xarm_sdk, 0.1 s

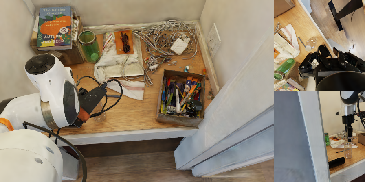R 510 114 211, 1 -1 -100, -86 51 -1, 62. Camera 235 -110 943, 46 1 -89, 1 -100 0
arm.set_servo_cartesian([510.1, 113.8, 210.5, -179.4, -0.2, -120.5])
arm.set_gripper_position(604)

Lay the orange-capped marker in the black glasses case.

arm.set_servo_cartesian([516.0, 74.2, 217.5, -177.6, -1.1, -130.4])
arm.set_gripper_position(507)
